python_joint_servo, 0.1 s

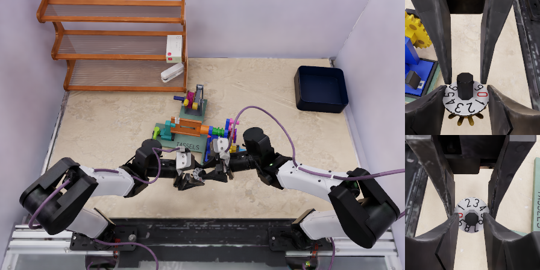R joints 38 78 29 21 -51 -23, 181 -5 123, -5 96 -29, 100 5 1, 29. L joints -39 84 20 43 46 16, 182 6 92, 4 -97 -24, -100 -4 0, 49. Camera -154 12 966, 48 -1 -88, 0 -100 1
right.servo_j([0.664, 1.359, 0.514, 0.370, -0.894, -0.402])
right.gripper.move(0.029)
left.servo_j([-0.684, 1.471, 0.358, 0.748, 0.809, 0.283])
left.gripper.move(0.049)

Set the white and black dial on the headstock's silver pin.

right.servo_j([0.670, 1.377, 0.515, 0.384, -0.882, -0.390])
right.gripper.move(0.028)
left.gripper.move(0.006)
